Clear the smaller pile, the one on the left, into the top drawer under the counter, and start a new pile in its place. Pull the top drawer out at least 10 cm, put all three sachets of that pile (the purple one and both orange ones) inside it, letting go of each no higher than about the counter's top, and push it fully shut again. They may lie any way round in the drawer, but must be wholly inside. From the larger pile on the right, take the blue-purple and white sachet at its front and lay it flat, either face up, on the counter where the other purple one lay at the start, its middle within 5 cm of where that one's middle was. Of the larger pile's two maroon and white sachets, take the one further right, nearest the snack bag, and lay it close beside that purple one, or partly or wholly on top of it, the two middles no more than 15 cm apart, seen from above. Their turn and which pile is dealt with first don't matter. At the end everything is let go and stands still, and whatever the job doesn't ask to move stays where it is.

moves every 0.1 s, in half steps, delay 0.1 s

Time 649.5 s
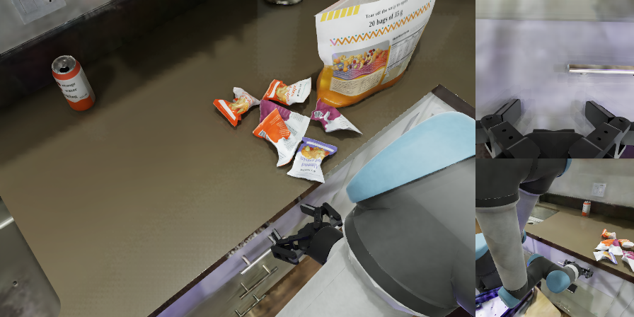C558 R522707339445550566423500436085

R505494496
hold
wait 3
R506500492
R510498485
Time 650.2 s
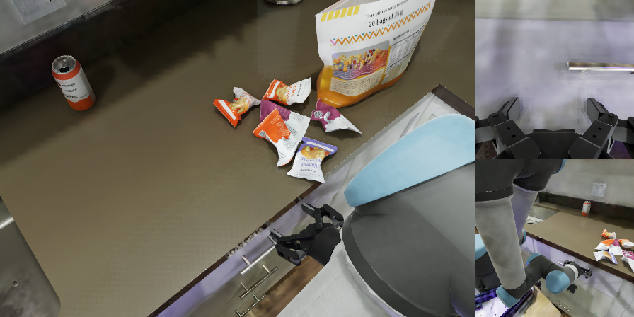C558 R523707339445550566423500436085

R522480473
R528462467
R522444475
R509440489
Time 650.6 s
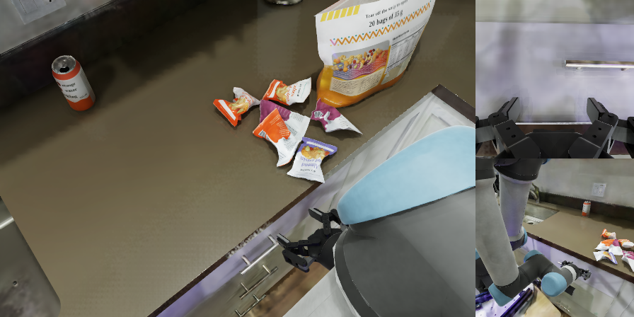C558 R527701334445550566423499436085

R500420500
R500404500
R504394513495504495500
R507398525490508493500
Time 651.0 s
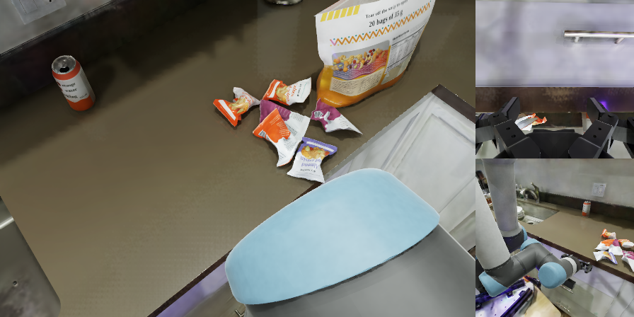C558 R527685334445551566423499437085

R510404545480512489500
R513408554474514489500
R513426553474514489500
R510440543480512489500
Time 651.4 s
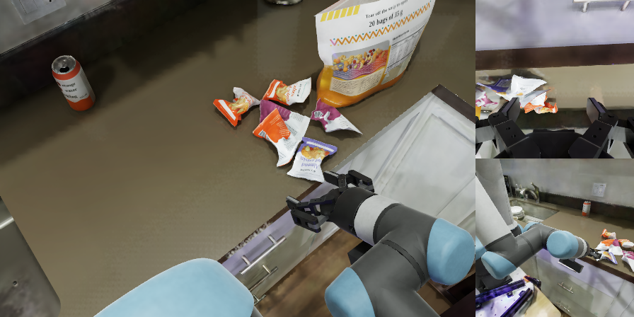C558 R530669343455564562417496444085

R504468522490506494500
R501484510
hold
hold
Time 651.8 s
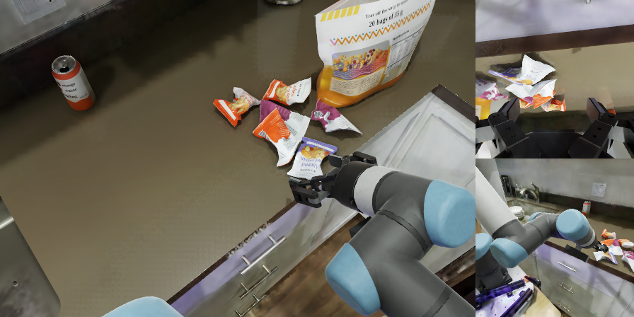C558 R530665345458568560416496446085

hold
R499502504496500499500
R500510508482504497500
R504522515465508493500
R506528523451516489500
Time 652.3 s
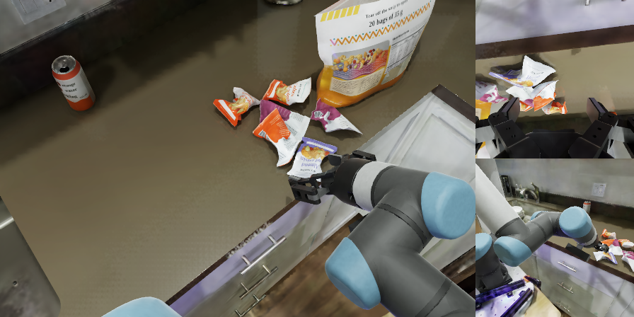C558 R531666346461574554414493449085

R509526531443520483500
R510518535446526476500
R510508537450528470500
R508498535460528469500
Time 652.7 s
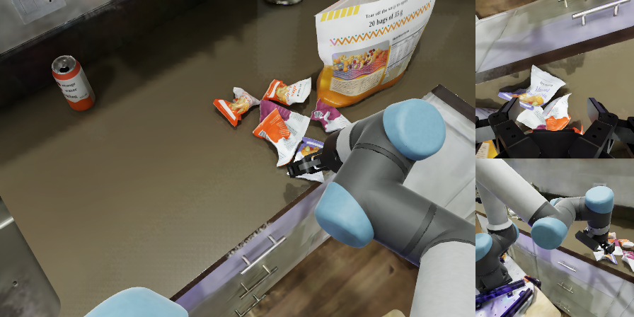C558 R533670352479593530407491466085

R505492532472522473500
R501492520483514482500
R500498508492506492500
hold
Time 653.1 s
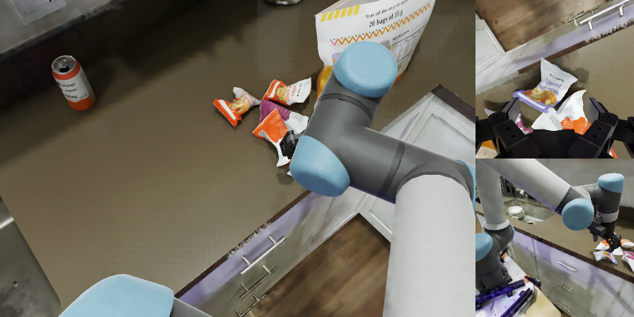C558 R533668357495598519403499476085

R500504500
R500504500
R500504500
hold
hold
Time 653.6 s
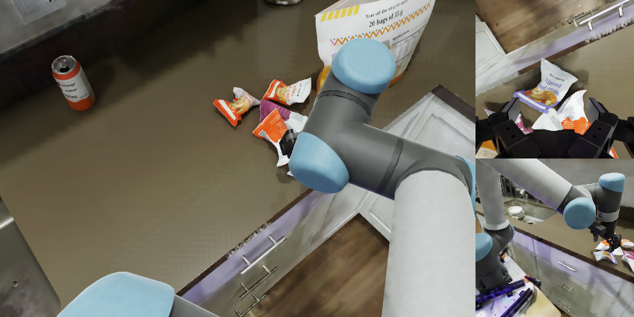C558 R533668357495598518403499476085

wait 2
R495512495489506497500
R492522492478514494500
R489528491471518493500
R491528490471518493500
R494530493482510497500
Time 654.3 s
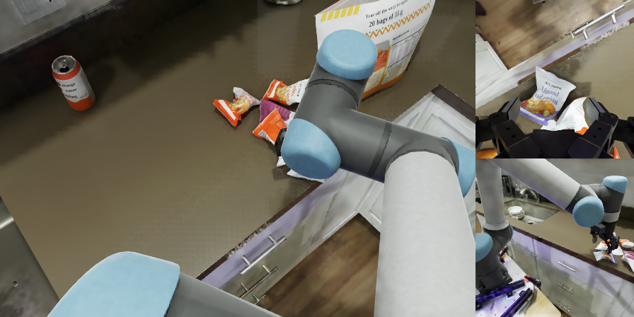C558 R532673355499600503401499486085

R497532497491504498500
R498534501
R498534501
R498528499
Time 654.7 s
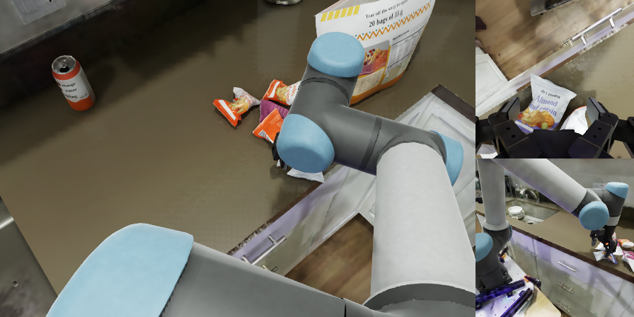C558 R531678355500600500401500488085

R499526498
R499530498
R500534500
R499532498
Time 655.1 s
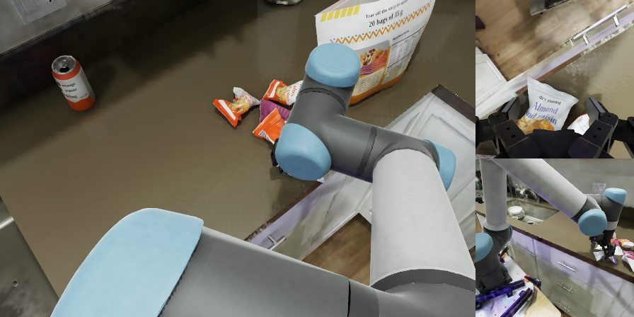C558 R531684355500600500401500487085

R499518498500500500460
R499508498500500500460
R500500500502500499460
R500500500502500499460
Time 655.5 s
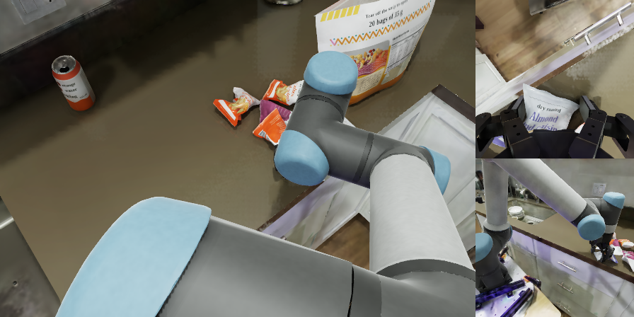C558 R531686355500600500401500487058

R500500500500500500460
R500500500500500500460
R500500500500500500460
R500500500
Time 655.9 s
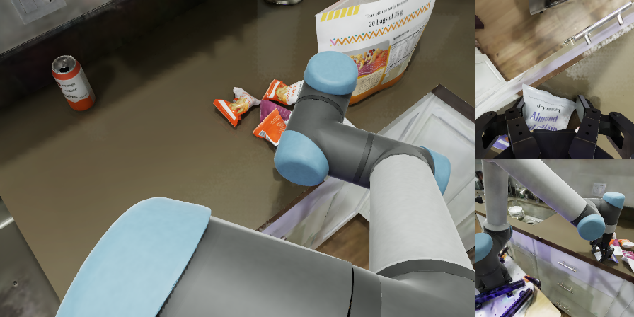C558 R531686355500600500401500487058

R506492490
R509488481
R511488478
R507466488
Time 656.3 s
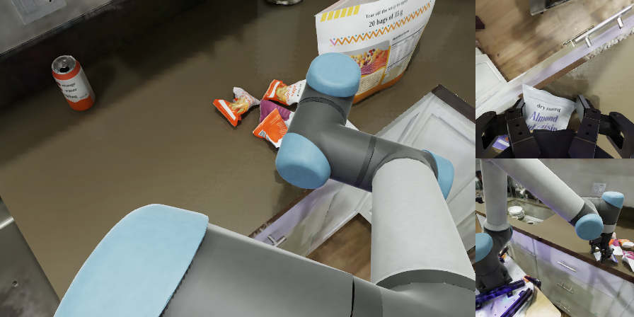C558 R532684352500600500401500487058

R503444495
R489412497500494500490
R478402494500490500490
R446402486500476500490
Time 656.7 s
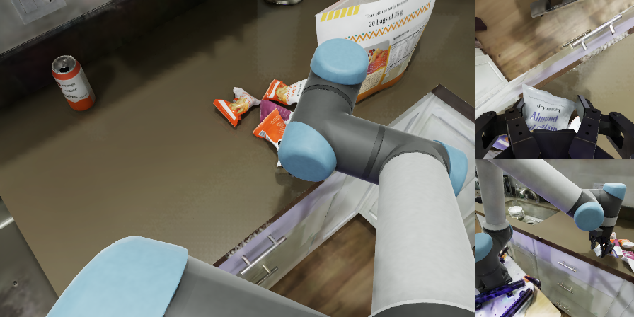C558 R532674351500600500401500486058

R424416482500466500490
R420434481502464499490
R434446485502470499490
R464468491502484499490
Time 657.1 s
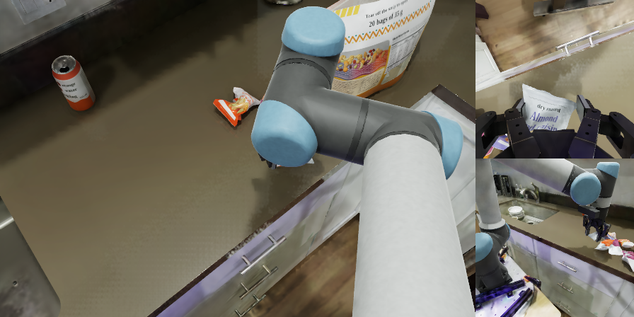C558 R518660348500600500406500466058

R484484496500494500490
R500494500
R498496501
R500496500
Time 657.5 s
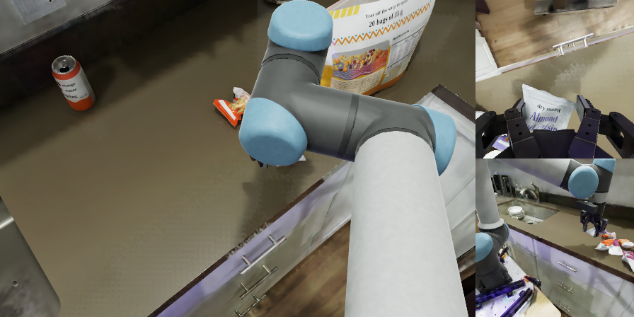C558 R516658347500600500407500463058

R500496500
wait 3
R477512500500494500490
R419546493500484500490
R351586479500470500490
R310612457500462500490
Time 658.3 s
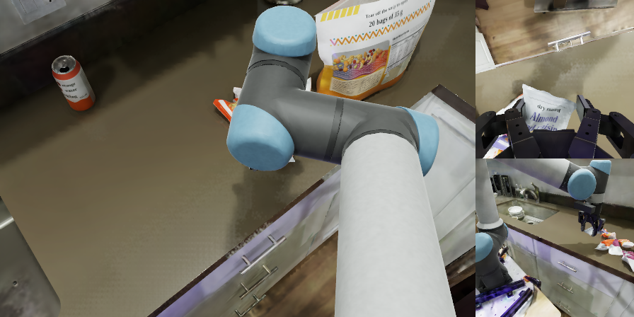C558 R504664346500600500411500455058

R318608443500462500490
R372578449500472500490
R440540471498486501490
R485514492
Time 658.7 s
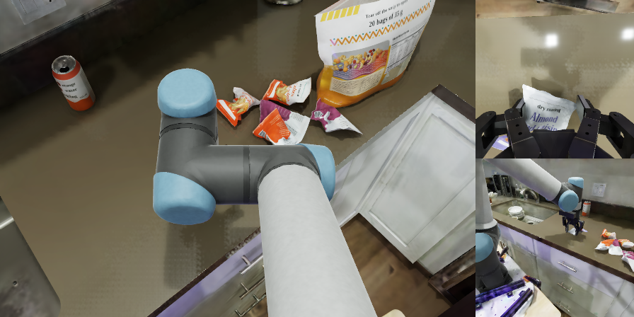C558 R479679338500600501421500439058

R499506498
R499504498
R499504498
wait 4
R500512500
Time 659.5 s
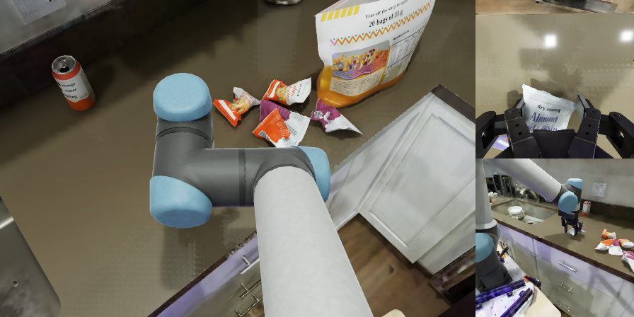C558 R479679338500600500421499439058

R500524500
R500534500
R500526500
R500512500500500500527
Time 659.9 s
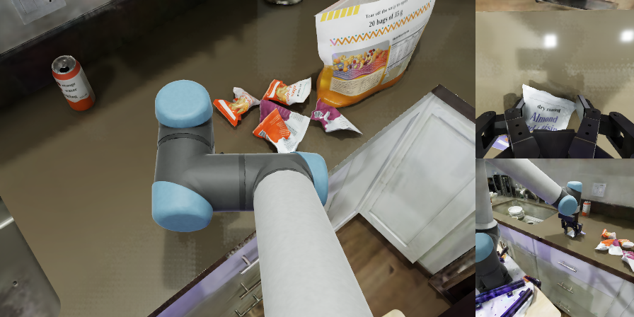C558 R479683338499600500421499439058

R500502500500500500527
R500500500500500500527
R500498500500500500521
R500478500500500500507
